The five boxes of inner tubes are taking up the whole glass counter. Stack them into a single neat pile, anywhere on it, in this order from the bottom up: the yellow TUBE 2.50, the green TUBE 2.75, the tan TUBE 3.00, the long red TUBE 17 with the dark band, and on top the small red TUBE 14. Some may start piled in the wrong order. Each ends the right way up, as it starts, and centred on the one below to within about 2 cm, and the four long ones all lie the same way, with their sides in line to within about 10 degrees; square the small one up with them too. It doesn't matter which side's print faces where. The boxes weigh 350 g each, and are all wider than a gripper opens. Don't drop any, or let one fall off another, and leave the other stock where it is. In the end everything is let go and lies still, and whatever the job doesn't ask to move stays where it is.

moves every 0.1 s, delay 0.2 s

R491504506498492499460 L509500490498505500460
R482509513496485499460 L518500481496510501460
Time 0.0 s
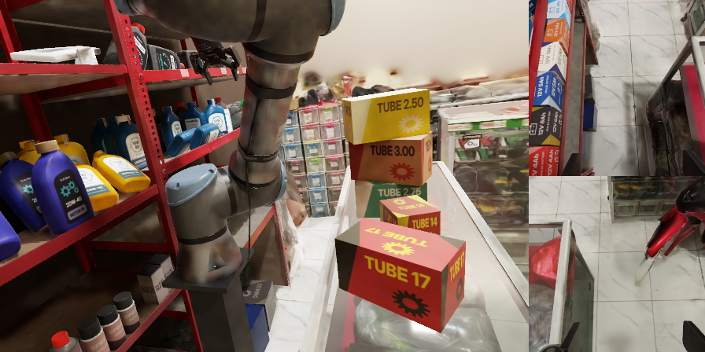C516 R684492438514588546594502467087 L472494510516587546594500467087

R464513524494471499460 L536504464494519502460
R450515533491459500490 L552507451492527504490
R435516539490448500460 L567512441492535505460
R425518543489441499460 L577515434491540507460
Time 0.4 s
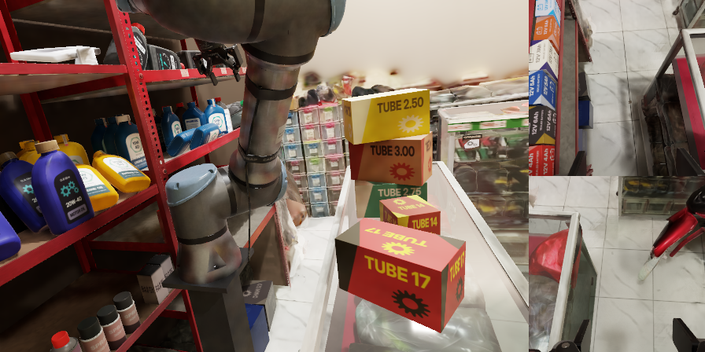C516 R679494441508589544598500482059 L477495505520589541590500457063

R417519542489436498460 L585517433492543507460
R412520541490433497460 L589518433493545508460
R408520538492432497464 L593519437494546507460
R405520535493431496478 L595520441495546507469
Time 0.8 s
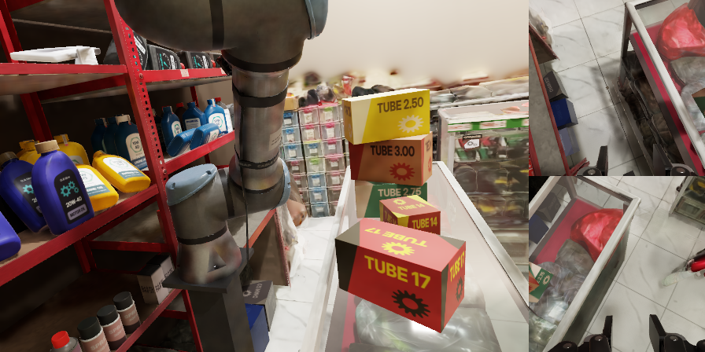C516 R661498451489593535595499531021 L496499490526593526571500430031

R403520531495431496491 L597520446496546506484
R401520527496431496493 L600520451498546506492
R404520521497434497500 L597520457499544505495
R407519517498437497500 L594519463500542504500
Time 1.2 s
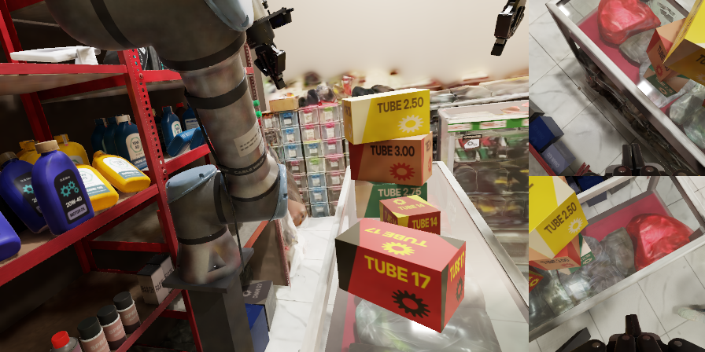C516 R638503460477595519563500578000 L519503476528595512540499408001

R422516512499447498500 L579516471500535502500
R435513508500457499500 L565513478500529501500
R456509505500471500500 L544509485500519501500
R473505502500482500500 L528505491500512500500
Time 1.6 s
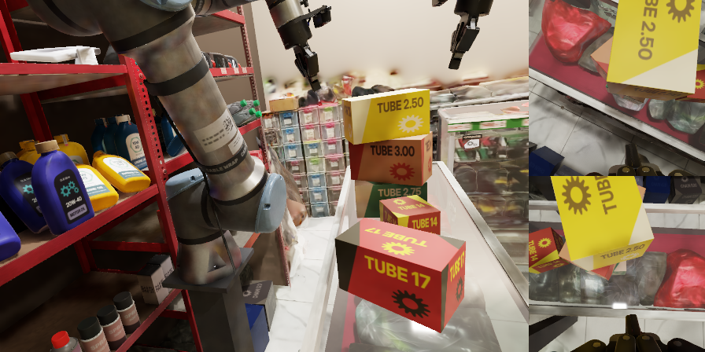C516 R617508464473596505518500598000 L540508468528596502508500400000

R485503501500490500500 L515502495500507500500
R492501500500495500500 L508500498500503500500
R496501500 L504500499
R498500500 L502499500
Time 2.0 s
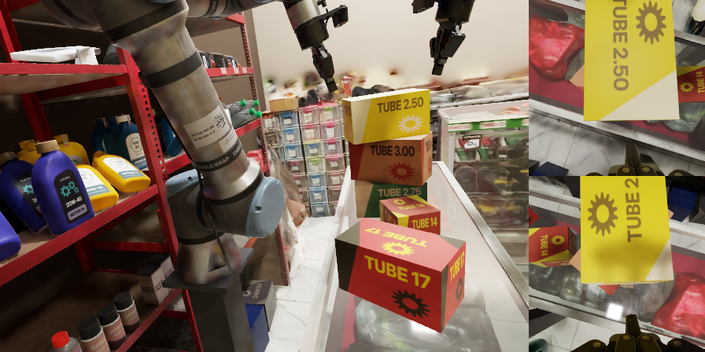C516 R611509464473596501503500600000 L547509466527596499498500400000

hold
hold
hold
hold
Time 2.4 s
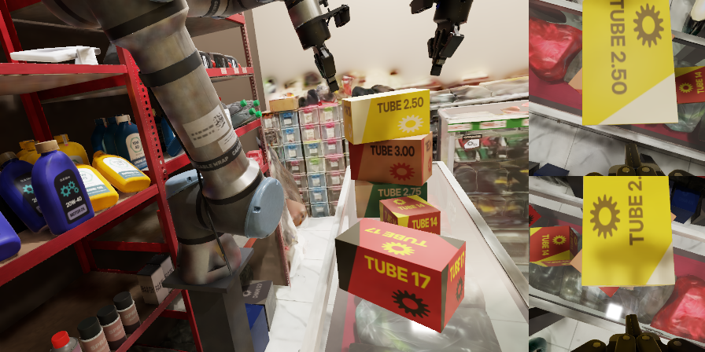C516 R610509464473596501502500600000 L547509466527596499498500400000

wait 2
R496512500 L497512499
R491523500 L495524497
R488539500 L497539497
R487551500 L501551497
R487551500 L506550498
R487547500 L509546498
R487534500 L511534498
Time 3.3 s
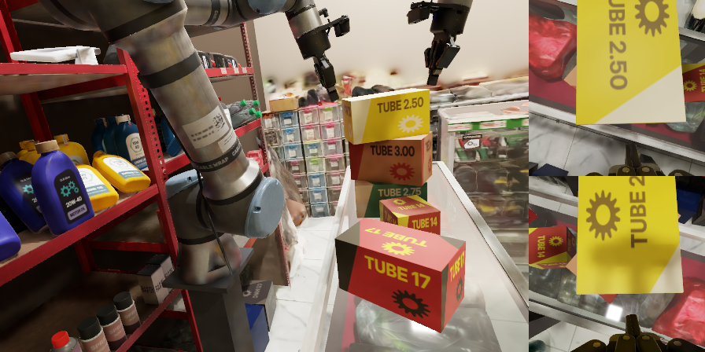C516 R607518464472596501502500600000 L547518465528596499498500400000

R488523500 L511524499
R490514500 L509514499
R492508500 L508508499
R494504500 L506505499
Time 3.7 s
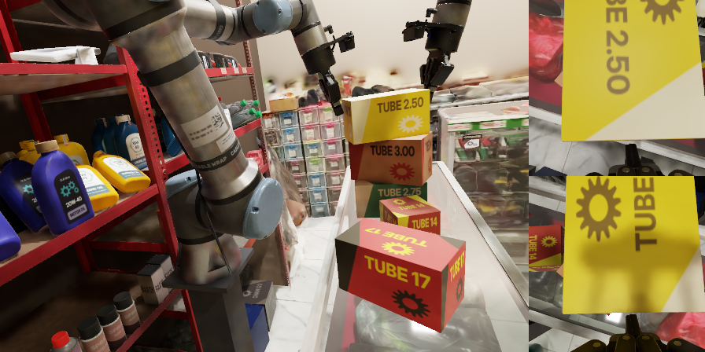C516 R604526464472596501502500600000 L549526465528596499498500400000

R496503500 L505503499
R497500500 L503500499
R497499499 L503498499
R497494499 L503493499
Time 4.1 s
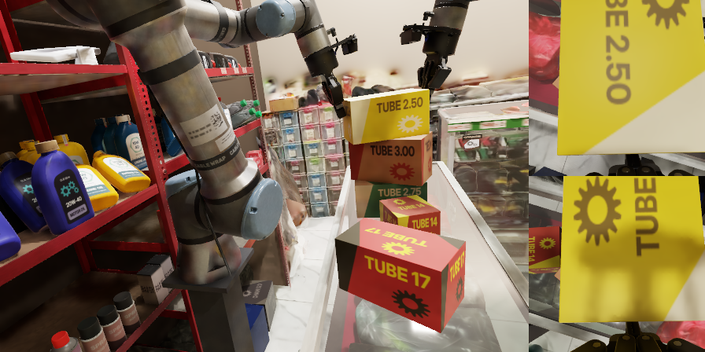C516 R604527464473596501502500600000 L550527465527596499498500400000

R497490499 L503489499
R497488499 L502487499
R497486500 L502487499
R497489500 L502490499
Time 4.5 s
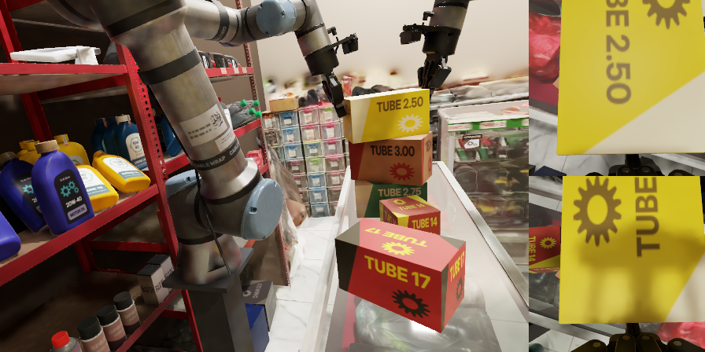C516 R604526464473596500503500600000 L550525465527596499498500400000

R497492500 L502493499
R497495500 L502495499
R497496500 L502497499
R497497500 L502498499
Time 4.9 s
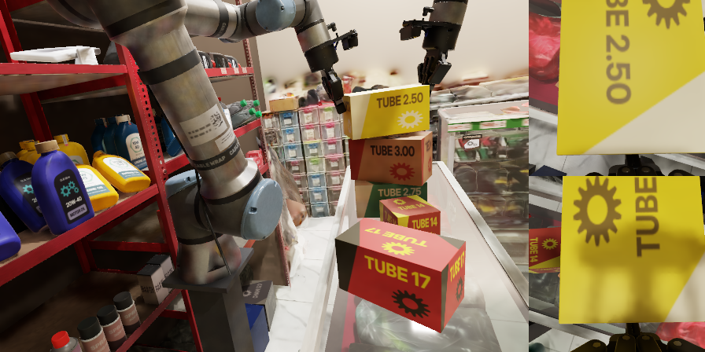C516 R604524464473596500503500600000 L550524465527596499498499400000

R497497500 L502498499
R497498500 L502498499
R497498500 L502498499
R497498500 L502498499
R497498500 L502498499
R497498500 L502498499
R497498500 L502498499
R497498500 L502498499
R497498500 L502499499
R497486500 L503486500
R497473501 L503474501
R501463509500503501500 L508464516500504499500
R505456517500507501500 L512457531500508499500
R510464528500512501500 L519465552500513499500
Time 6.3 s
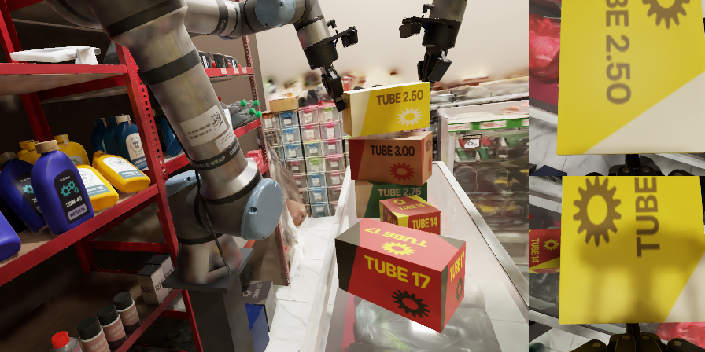C516 R604520464473596501503500600000 L551520465527596499498500400000

R515475537500517501500 L524475567500517499500
R517485544500520501500 L529485578500520499500
R518492547500522501500 L531492585500522499500
R518497550501522501500 L533498588500523499500
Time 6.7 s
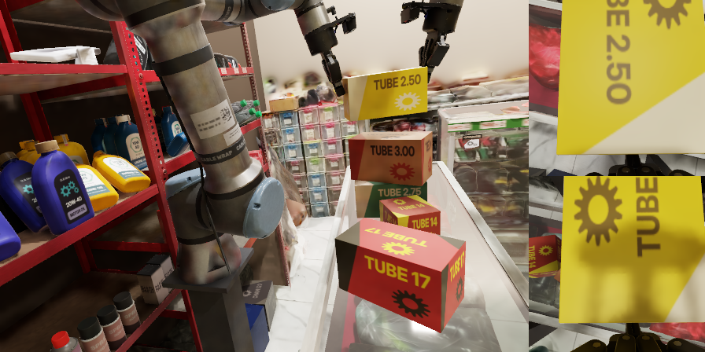C516 R607512471473596503514500599000 L554512478526596496487500401000

R517501551501523501500 L534502589499524499500
R514521545501519501500 L530524576499520499500
R511541537501516501500 L526544562499517499500
R507563526501511500500 L519565542499512499500
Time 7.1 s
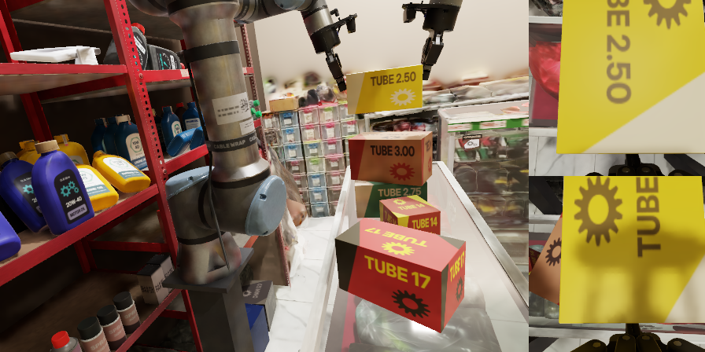C516 R612512483474596508532501595000 L561512500525596492469500405000

R504579517500507500500 L514580527500508499500
R501589511500504500500 L510589516500505499500
R500593507 L507594509500503499500
R499595505 L506596505
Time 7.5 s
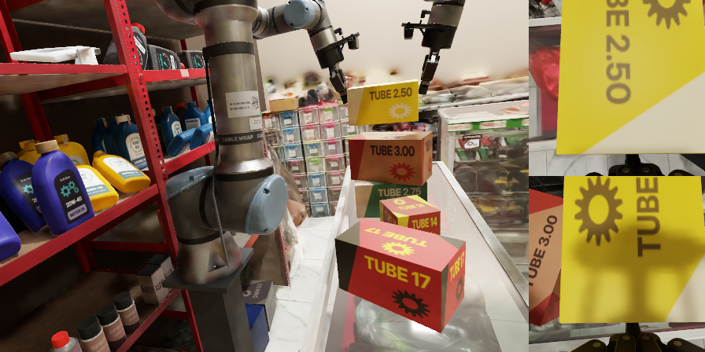C516 R614528489475596511540500591000 L565527510524596489460500408000

R499596504501501501500 L505597503
R499596503 L505598502499502499500
R498596503501502501500 L504597502
R498587502 L504589501
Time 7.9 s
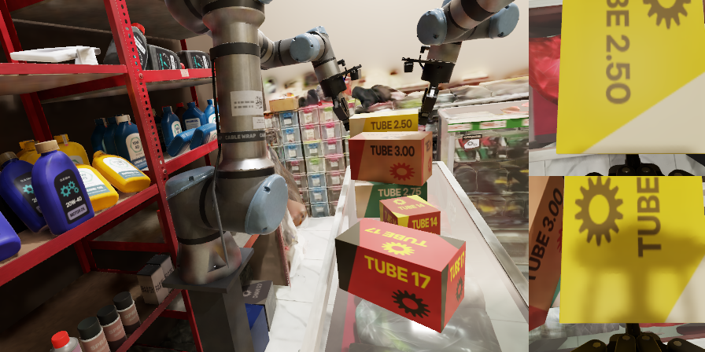C516 R614551490476596511542500591000 L566550512524596489459500409000

R498579502 L504581500
R498562502 L504564499
R498548502 L504550498
R498534501 L504536498
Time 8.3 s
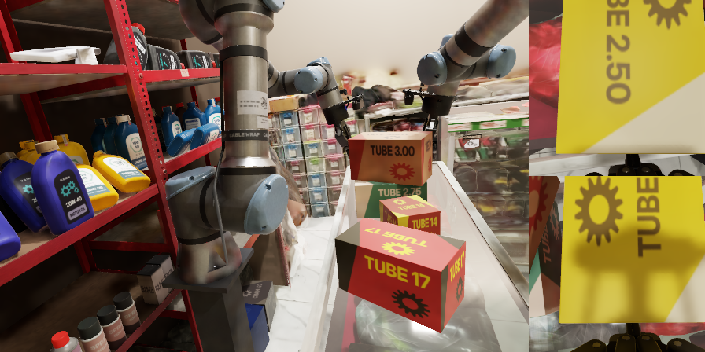C516 R614572491476596511543500590000 L566571514524596489458500409000

R498525501 L503527497
R499516501 L502518498
R500510500 L500511498
R504505498 L496507501
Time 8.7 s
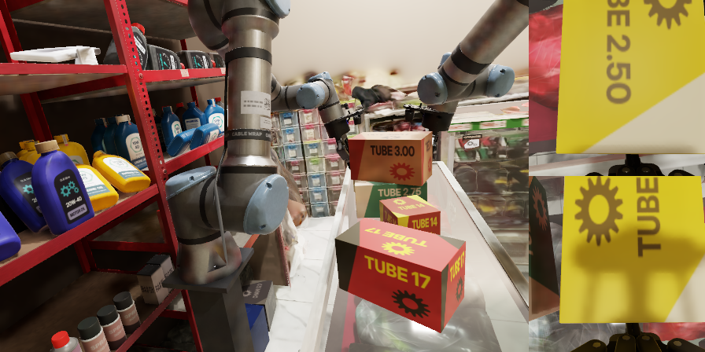C516 R614580491476596511543500590000 L567580514524596489458500409000

R509502495 L491504503
R513501493 L487502505
R517501491 L483502507
R514499493 L486501506
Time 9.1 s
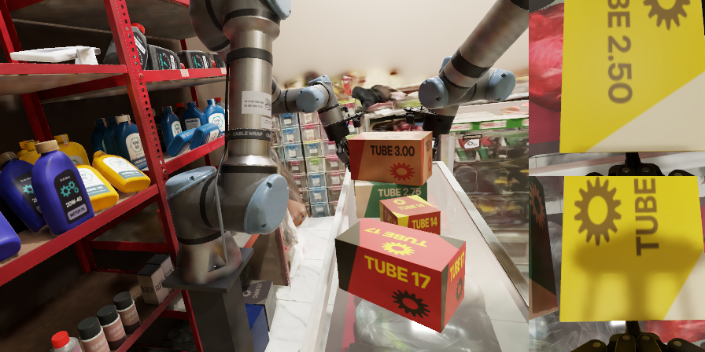C516 R615581490475596512543500590000 L566581514525596488458500409000

R510499495 L490500504
R506499497 L494500502
R503499499 L497500500
hold
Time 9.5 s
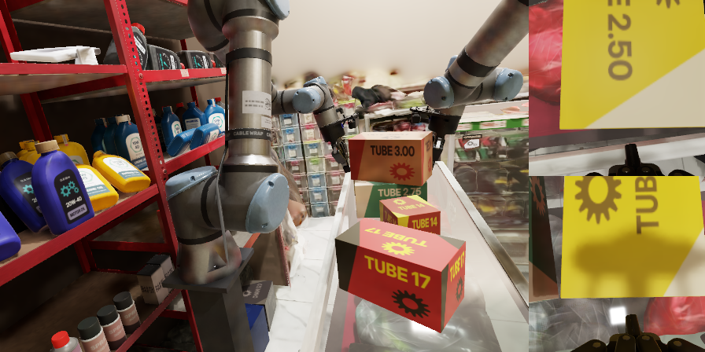C516 R618581489475596512543500590000 L562581516525596488458500409000

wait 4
R499489497 L501488498500501500500
R498477495 L500476497
R496455489500502500500 L499454493500503500500
R494437484500503500500 L498435490501504500500
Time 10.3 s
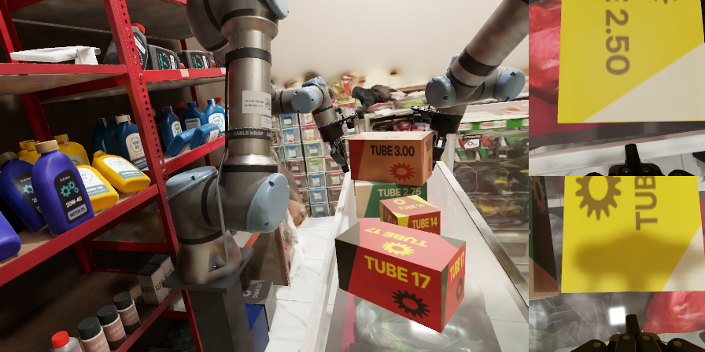C516 R619580488475596512543500590000 L562580515525596488458499409000

R490421473500505500500 L496421482501506500500
R487412463500507500500 L495411476501507500500
R484408453500508500500 L493408469500508500500
R482408446500510500500 L492407464500509500500
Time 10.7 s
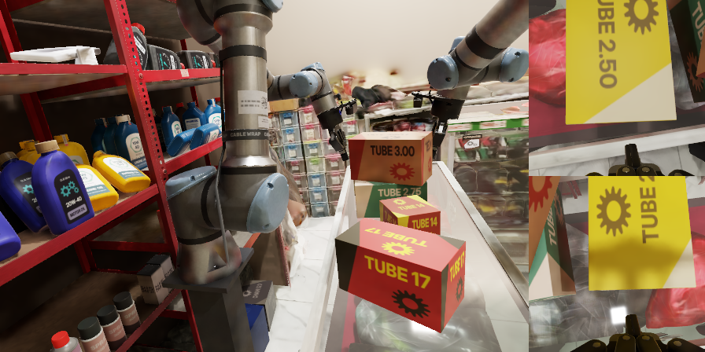C516 R617565484475596513545500589000 L561565512524596487454500411000

R478421433500512500500 L490421454500512500500
R474435422500514500500 L489434446500514500500
R472457416500514500500 L489456443500515500500
R471476415500515500500 L489473442500515500500
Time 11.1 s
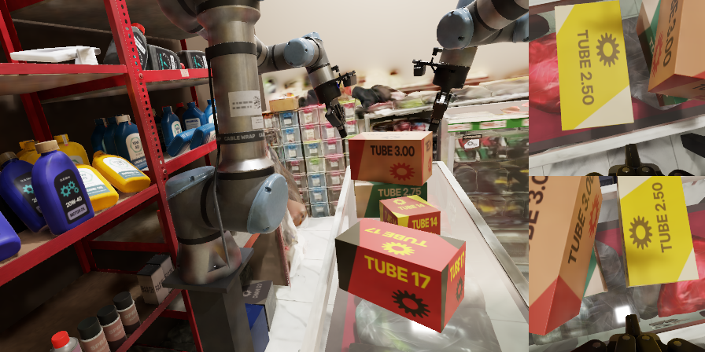C516 R612543470476596515553500585000 L559544503523596485447500415000

R476489427500513500500 L490487450500513500500
R480497439500511500500 L491496457500511500500
R487501459500507500500 L494499471500507500500
R492502475499504499500 L496500482500504500500
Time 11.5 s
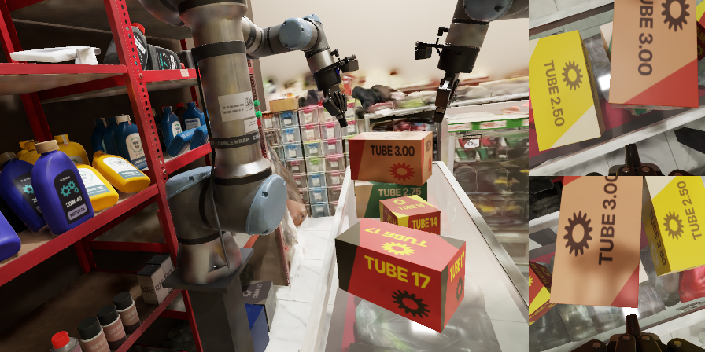C516 R606537451478596518562500578000 L557538490522596482438500422000

R496502487 L498500490
R498501494 L499500495
R499501497 L499501498
hold
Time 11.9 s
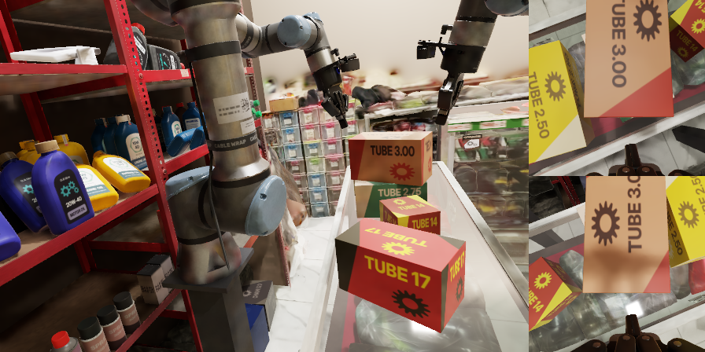C516 R604537445479596518565500576000 L556537485521596482435500424000

hold
hold
hold
hold
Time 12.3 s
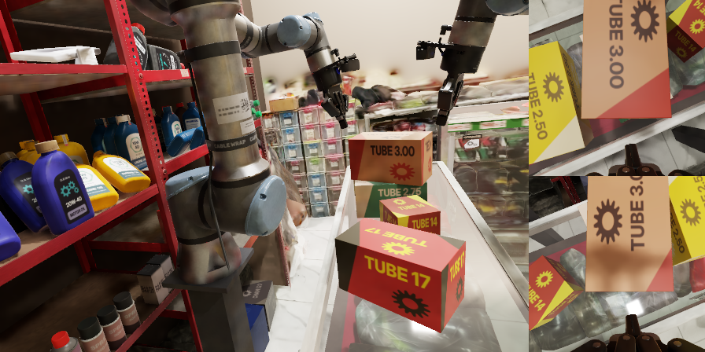C516 R604538444479596517565500576000 L556538485521596481435500424000

R500512501 L501512500
R499524502 L502523499
R497539503 L504539497
R495551505 L506551495
R493550506 L508551493
R491546507 L509546492
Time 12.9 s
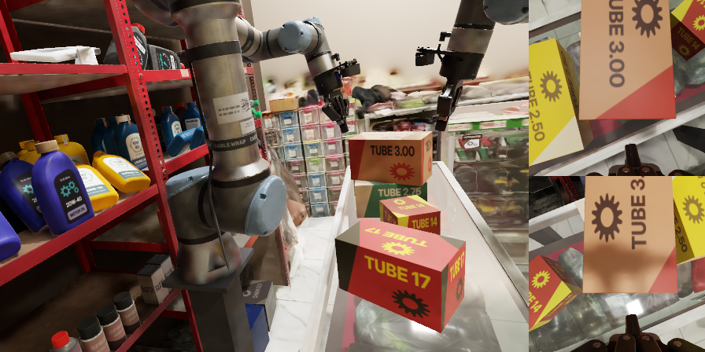C516 R603544445480596517565500576000 L557544485521596482435500424000

R491533507 L509534492
R491522507 L509523492
R493513506 L508513493
R494507505 L506507494
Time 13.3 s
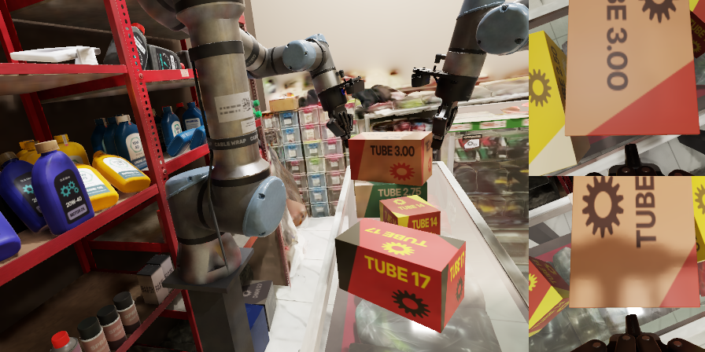C516 R601554446480596517565500576000 L559554483521596482435500424000

R495504504 L505504495
R496502504 L504502496
R497499503 L503500497
R498497502 L502498498
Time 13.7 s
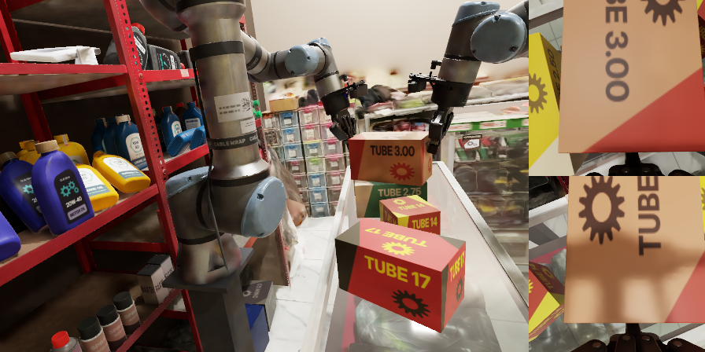C516 R600556447480596517565500576000 L560555482521596482435500424000

R498492502 L502494498
R498488502 L502490498
R498486502 L502488499
R498485502 L502487499
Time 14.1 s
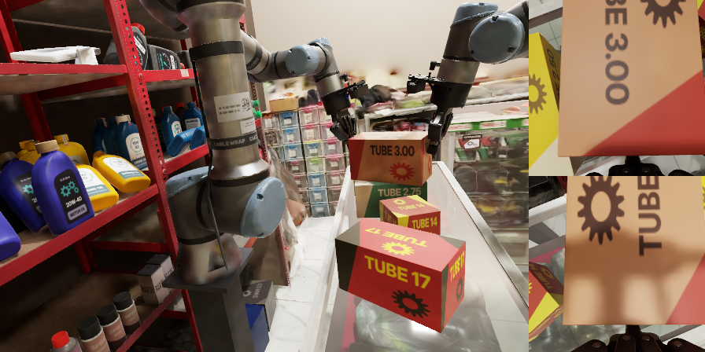C516 R600555447480597517565500576000 L560555482521596482435500424000

R498488502 L502490498
R498490502 L502493498
R498493502 L502495498
R498495502 L502497498
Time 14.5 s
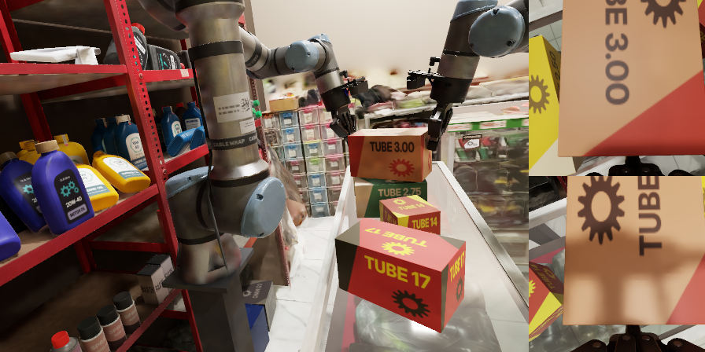C516 R600553447480597517565500576000 L560553482521596482435500424000

R498496502 L502497498
R498496502 L502498499
R498497502 L502498499
R498497502 L502498499
R498497502 L502498499
R498497502 L502499498
R498497502 L502499498
R498497502 L502499498
R498497502 L502499498
R498497502 L502499498
R498485502 L503487498
R498472502 L503475498
R500452507 L504455502
R502436511 L505438506
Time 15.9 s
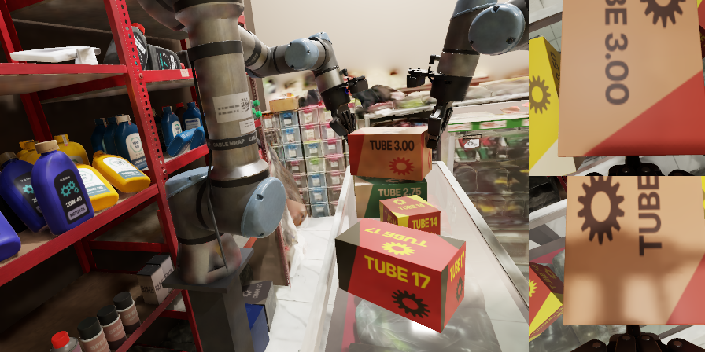C516 R600551447480597517565500576000 L560551482520596482435500424000

R510439531501497501500 L511441522500498500500
R517447548501495502500 L516448538500496499500
R524463566501493502500 L521464553500493499500
R529477578501492502500 L524479563499492499500
